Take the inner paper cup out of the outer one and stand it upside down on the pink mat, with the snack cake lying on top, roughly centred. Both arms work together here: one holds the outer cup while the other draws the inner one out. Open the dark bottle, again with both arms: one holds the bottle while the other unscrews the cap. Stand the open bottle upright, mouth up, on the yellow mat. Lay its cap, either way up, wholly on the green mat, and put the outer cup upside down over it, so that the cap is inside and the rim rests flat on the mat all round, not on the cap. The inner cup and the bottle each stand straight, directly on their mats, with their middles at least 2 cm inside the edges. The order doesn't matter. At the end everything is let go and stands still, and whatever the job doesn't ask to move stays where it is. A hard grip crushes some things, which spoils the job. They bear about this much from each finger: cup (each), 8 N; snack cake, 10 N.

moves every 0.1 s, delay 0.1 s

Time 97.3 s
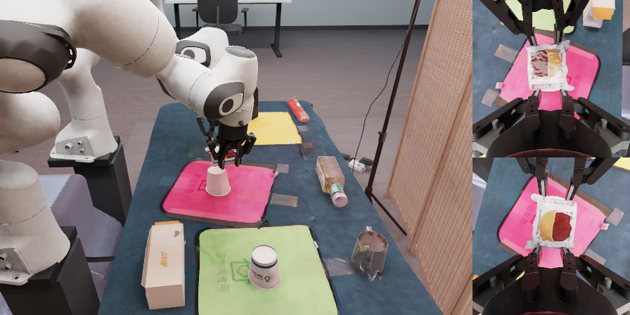C531 R499633460491598520593501536036e433518370 L491634485505594465402498481036e403498521

R484510505 L489507491
R486510505 L491507492
R487509506 L493506492
R488508506 L494506492
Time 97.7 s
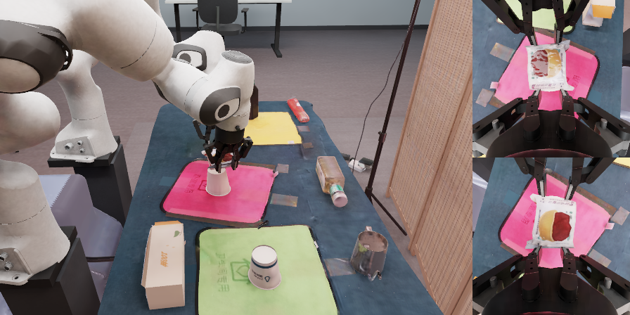C531 R497635459490597521594502535036e433517370 L489636484506594466402498479036e403498520

R489507506 L496505492
R489506506 L496504493
R490505506 L497504493
R490505506 L497503493
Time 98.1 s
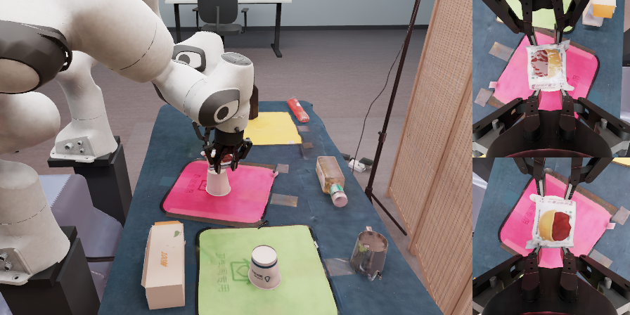C531 R497636459490597521594502535036e433518370 L488636484506594466402498479036e403498520

R490505506 L497503493
R490505506 L497503493
R489505506 L497503493
R489505506 L497503493
R489505506 L497503493
R489505506 L497503493
R489505506 L497503493
R489505506 L497503493
R489505506 L497503493
R489506507 L496504493
R488507507 L496505494
R487509508 L494507495
R486511508 L494509495499502498500
R486512508 L494510495499502498500
R487512508 L495510495500502498500
R488512507 L496510495500502497500
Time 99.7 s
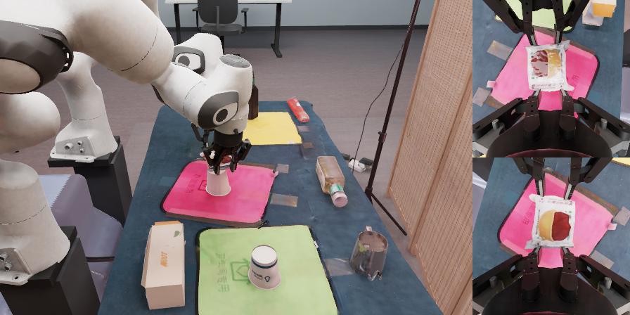C531 R496637459491597521594501535036e433518370 L487637485506594465402498478036e404498520

R489511507 L497510494500502497500
R489510507 L497509494500503497500
R489509507 L497508495500503498500
R489507508 L498506495500503498500
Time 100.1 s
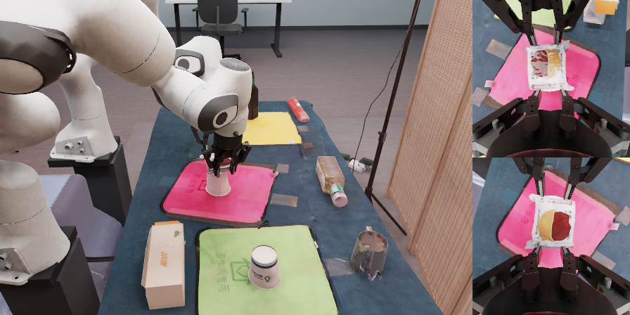C531 R496639459491597521593501536036e434518371 L487639484506594465402499478036e405499520

R489506508 L498505495500503498500
R490505507 L498504496500503498500
R490505506 L498504497500503498500
R491505501 L496504502500503498500
R492505497 L495504507500503498500
R494502489 L493499515500503498500
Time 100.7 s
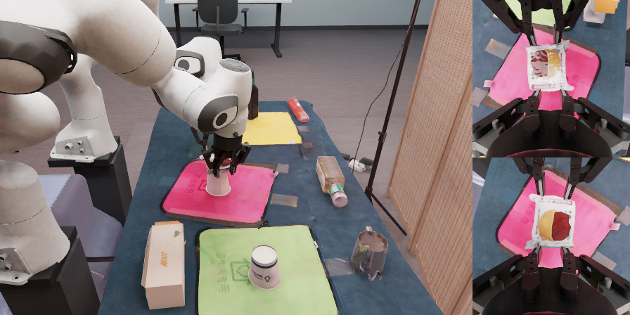C531 R496639459491597521593501536036e434518371 L487640484506594465402499478036e405499520

R497498481 L490495523500502498500
R498483475 L489481529
R497470470 L487467534
R494452469499499501540 L486444537500502498540
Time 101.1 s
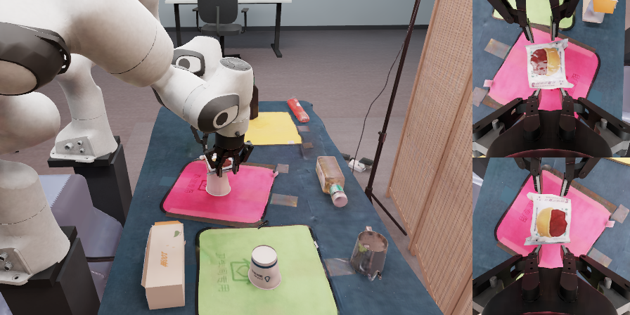C531 R498636457493597523594499535036e432517368 L487638486506593464402498479036e403498520

R492440469498499501540 L485428538501502497540
R490440472497499501540 L484424536502501497540
R491444474496499501535 L482428534503500497536
R491462478496499502523 L481448529504500498524
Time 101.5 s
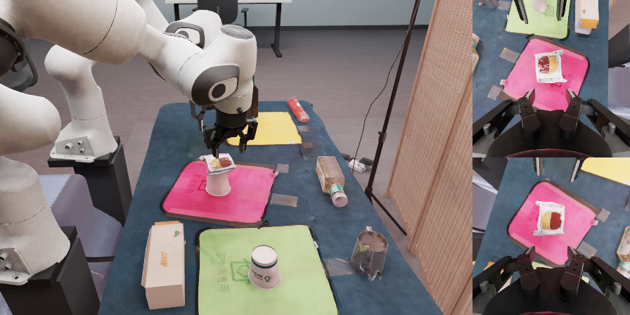C531 R499614451493597525594497535074e420514362 L487616491506592461402499481072e387495522

R492477482496499502511 L483467526505499499513
R491493486497499502500 L485488523505499500500
R490503489497500503500 L488501521504499500500
R490507489497500503500 L490507520504499500500
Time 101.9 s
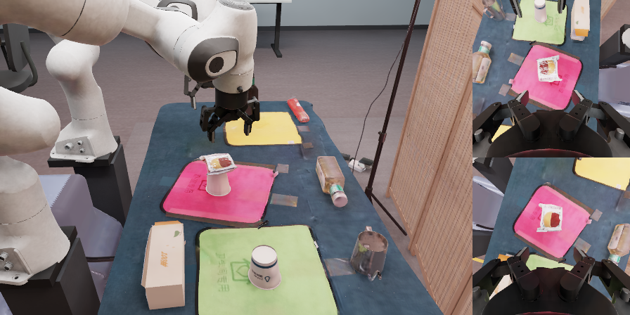C531 R500606449494597523594497535085e416512360 L485606493507592462402500481085e375494522

R490508489497500503500 L491507520504499500500
R490508489497500503500 L492506520504499500500
R491508490497500503500 L493505520504499500500
R492507491 L494504517503499499500
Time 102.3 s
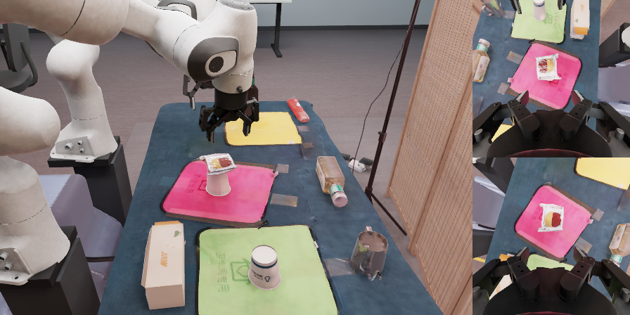C531 R499607448493597523594499535085e415512360 L484607494507593463402499481085e375494522

R494506493 L495501511
R496505496 L496499505
R497503498 L498498501
hold
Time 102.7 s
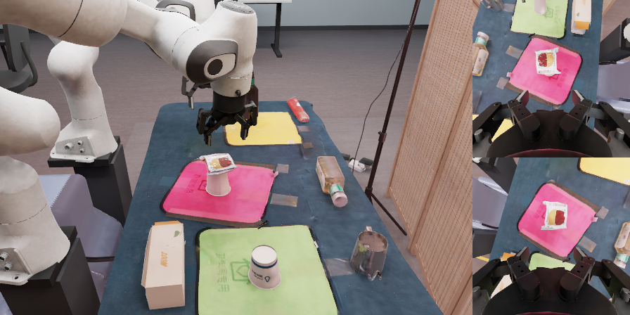C531 R497608446491597522594501535085e415512360 L482608498507593465402499479085e374494521

hold
L502501499
L502502499
L502502499
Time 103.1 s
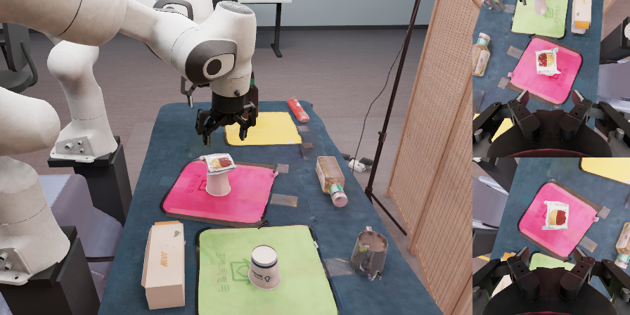C531 R497608446491597521594501535085e414512360 L482607498508593465402501479085e372494521

L502502499
L501502499
L501502499
L501502499
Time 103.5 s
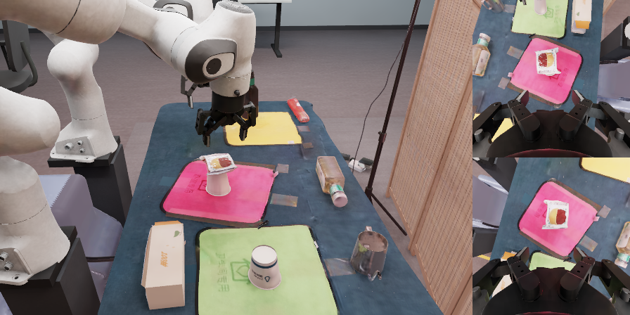C531 R497608446491598520594501535085e414511361 L482608498508593465402501480085e372494521

L502502499
L502501499
L502501499
L502501499
L502501499
L502501499
L502501499
hold
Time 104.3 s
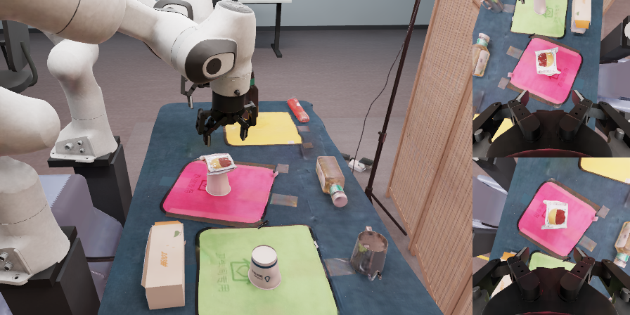C531 R497608446492597521594501535085e414511361 L482608498508593465402501480085e372494521

L502500499
L502499499
L502498499
L502498499
L501498499
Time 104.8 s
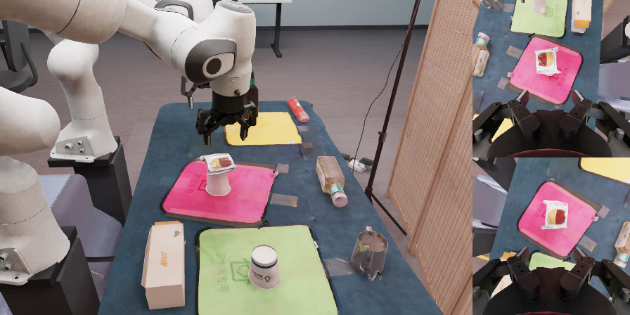C531 R497608446492597521594501535085e414511361 L482608498508594465402501480085e373494521

hold
hold
hold
hold
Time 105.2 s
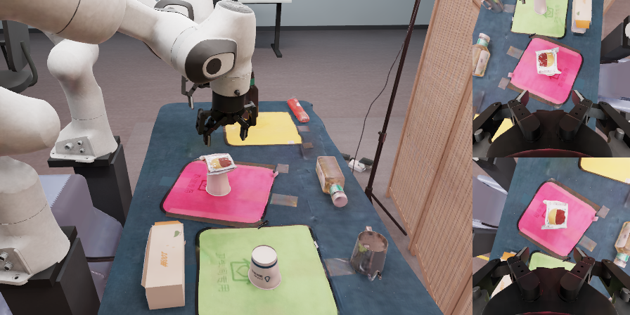C531 R497608446492597521594501535085e414511361 L482608498508593465402501480085e373494521

done
